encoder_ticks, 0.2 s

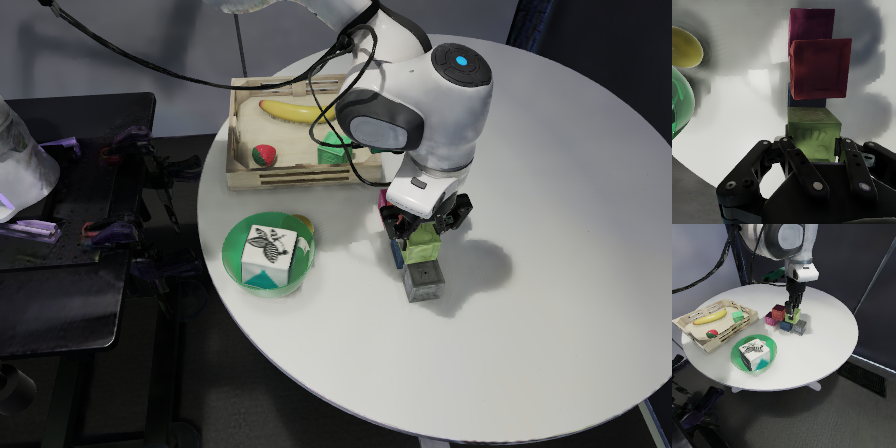R joints -11 49 -7 -84 8 133 65, 688 -202 91, 0 2 -100, 100 10 0, 48. Camera 503 -663 783, 6 59 -80, 100 -10 1
1923,2603,1972,1087,2140,3556,2787,48

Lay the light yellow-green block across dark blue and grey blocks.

1931,2616,1963,1101,2136,3557,2810,8
